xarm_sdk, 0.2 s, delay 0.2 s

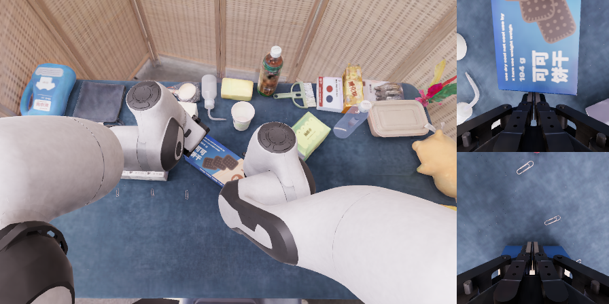R 468 -43 57, -1 3 -100, -89 46 2, 1. L 582 158 62, 16 -14 -98, -83 52 -21, 1. Camera 261 20 819, 36 2 -93, 11 -99 2
right.set_servo_cartesian([467.9, -43.0, 57.4, 179.0, 1.3, -117.2])
right.set_gripper_position(12)
left.set_servo_cartesian([581.7, 158.1, 62.5, -167.9, -1.7, -122.3])
left.set_gripper_position(15)

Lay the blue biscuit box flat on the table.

right.set_servo_cartesian([472.3, -41.0, 52.8, 179.9, 2.0, -116.9])
right.set_gripper_position(0)
left.set_servo_cartesian([580.0, 154.0, 55.2, -167.7, -2.5, -122.7])
left.set_gripper_position(2)
